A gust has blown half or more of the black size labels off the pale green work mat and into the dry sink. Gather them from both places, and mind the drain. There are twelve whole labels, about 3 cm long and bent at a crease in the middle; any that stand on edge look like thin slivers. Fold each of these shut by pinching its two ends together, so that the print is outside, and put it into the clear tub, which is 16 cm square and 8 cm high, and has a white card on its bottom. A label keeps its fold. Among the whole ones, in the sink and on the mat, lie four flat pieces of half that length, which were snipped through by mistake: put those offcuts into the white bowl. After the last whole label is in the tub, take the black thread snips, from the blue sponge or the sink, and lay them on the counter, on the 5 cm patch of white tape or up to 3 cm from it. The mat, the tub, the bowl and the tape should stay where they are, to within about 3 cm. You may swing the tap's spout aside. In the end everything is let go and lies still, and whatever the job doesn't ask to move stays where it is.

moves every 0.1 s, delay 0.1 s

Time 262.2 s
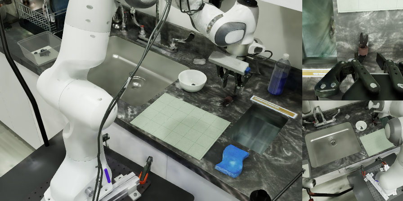C539 R573691501500600502424499565046e482569450

R482493481
R486496486
R490496488
R492496489
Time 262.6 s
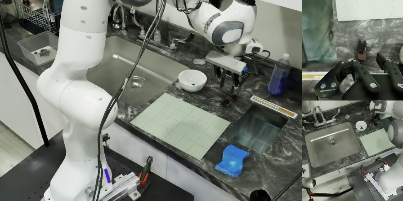C539 R570690498499600502424498565046e479566447

R493495489
R494495490
R495495493
R497497496
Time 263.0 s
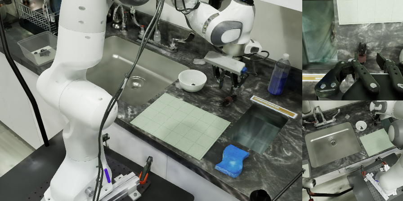C539 R569689496499600500424499565046e478565446

hold
hold
R502502502
R503502502
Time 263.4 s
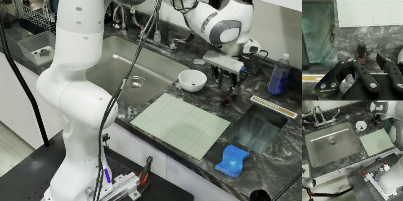C539 R567688495499600500424499564046e477564444

R503502502
R503502502
R503502501
R503502501
R503502501
R502502501
R502502501
R502501501
R502500501
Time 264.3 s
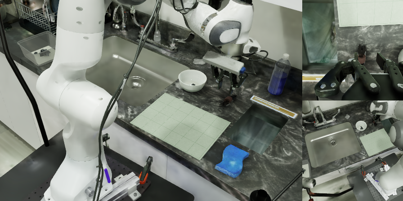C539 R568689495500600500424500564046e477564444

R502500501
R502499501
R502499501
hold
hold
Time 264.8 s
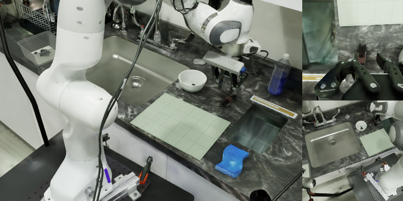C539 R568689495500600500424500564046e477565445

hold
hold
hold
hold
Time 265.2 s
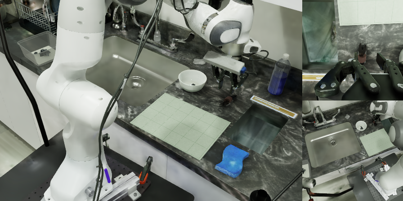C539 R568689496500600500424500564046e477565445

hold
hold
hold
hold
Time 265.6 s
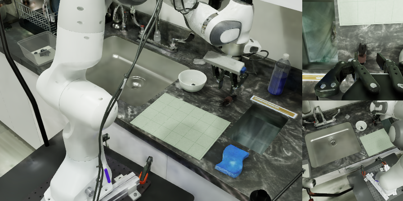C539 R568689496500600500424500564046e477565445

hold
hold
hold
hold
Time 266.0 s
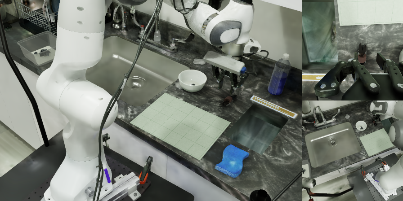C539 R568689495500600500424500564046e477565445

done
